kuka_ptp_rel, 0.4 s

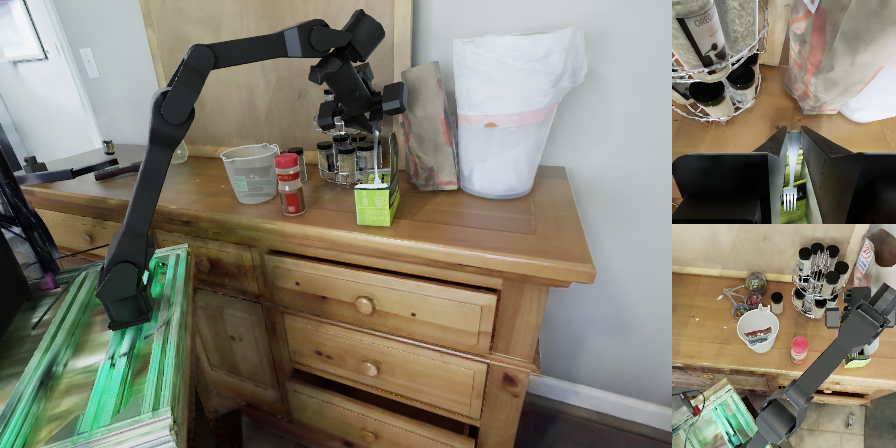R joints 9 120 125 -54 -16 -38, 528 133 170, 56 38 -74, 73 -65 22, 10. Camera 221 -600 344, 24 86 -45, 95 -30 -8

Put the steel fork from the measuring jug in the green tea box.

PTP_REL {A1 1.29, A2 4.52, A3 2.58, A4 2.15, A5 0.89, A6 0.85}
GRIP(6.7)
